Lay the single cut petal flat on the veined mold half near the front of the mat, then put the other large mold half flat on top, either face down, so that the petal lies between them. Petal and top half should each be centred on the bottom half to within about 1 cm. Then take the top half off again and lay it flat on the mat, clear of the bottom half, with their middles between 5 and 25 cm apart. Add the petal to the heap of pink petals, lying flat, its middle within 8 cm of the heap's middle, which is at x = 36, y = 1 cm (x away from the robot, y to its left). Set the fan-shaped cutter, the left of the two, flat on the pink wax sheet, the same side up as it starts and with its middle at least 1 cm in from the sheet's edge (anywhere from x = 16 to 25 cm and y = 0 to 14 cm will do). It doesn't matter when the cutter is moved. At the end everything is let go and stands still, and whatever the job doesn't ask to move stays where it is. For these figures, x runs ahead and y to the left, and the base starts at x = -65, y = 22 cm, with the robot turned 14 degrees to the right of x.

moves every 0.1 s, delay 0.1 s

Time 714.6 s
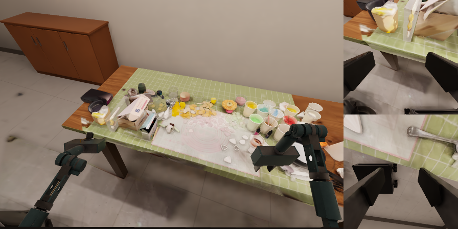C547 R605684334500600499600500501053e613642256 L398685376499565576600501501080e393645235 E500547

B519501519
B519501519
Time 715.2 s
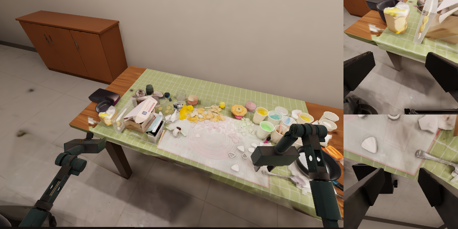C547 R606686333500600499600500500053e614644255 L400688376499565576600501500080e394647235 E500547

B520501520
B519501520
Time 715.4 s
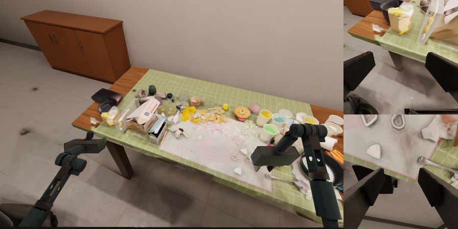C547 R603684335500600499600500501053e612642257 L397686378499565576600501501080e391645237 E500547

B519501520
B519501520
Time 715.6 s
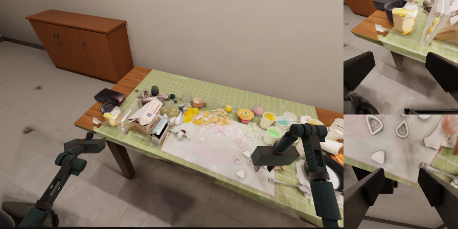C547 R606683335500600499600500501053e615641256 L400685376498565576600501501080e395644235 E500547

B519501519
B520501519
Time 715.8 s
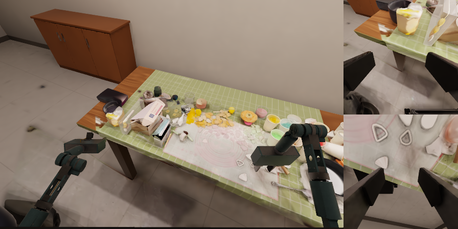C546 R605682336500600499600500501053e614640258 L399684379499565576600501501080e394643238 E500547

B520501520
B520501520
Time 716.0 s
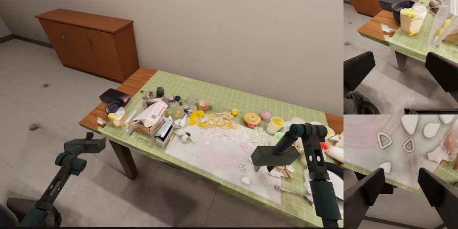C546 R605682335500600499600500500053e613640257 L399684379499565576600501500080e392643238 E500547

B520501520
B519501520
